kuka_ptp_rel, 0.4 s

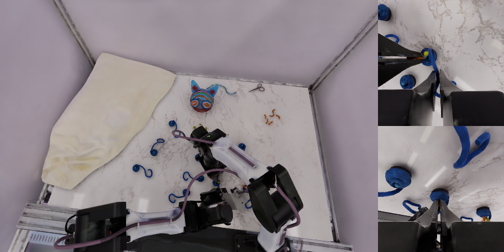R joints 35 113 79 -64 0 5, 232 -129 36, -12 -7 -99, 52 -86 0, 4. L joints -78 115 67 2 -30 2, 181 -132 38, 61 -48 -63, -78 -50 -38, 5. Camera 54 -30 864, 44 2 -90, 6 -100 1

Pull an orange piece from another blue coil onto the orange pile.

R: PTP_REL {A1 0.00, A2 -0.83, A3 2.50, A4 -3.31, A5 -0.01, A6 0.03}
R: GRIP(0.0)
L: PTP_REL {A1 0.00, A2 0.02, A3 0.12, A4 -0.10, A5 -0.03, A6 0.00}
L: GRIP(0.0)
